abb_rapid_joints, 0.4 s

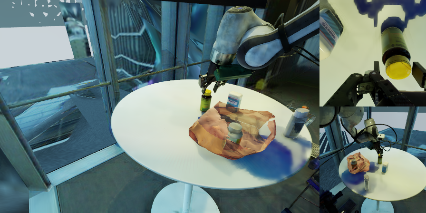R joints -26 36 33 -100 -46 140 54, 734 15 113, 33 -14 -93, 34 94 -2, 54. Camera 281 567 404, 75 -45 -48, -53 -85 -2
MoveAbsJ [-26.3,35.5,33.3,-100.3,-46.3,140.4,53.6], vmax, fine, tool0;
g_MoveTo 54.2;

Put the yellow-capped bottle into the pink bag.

MoveAbsJ [-25.2,38.0,31.9,-98.6,-48.1,142.7,54.9], vmax, fine, tool0;
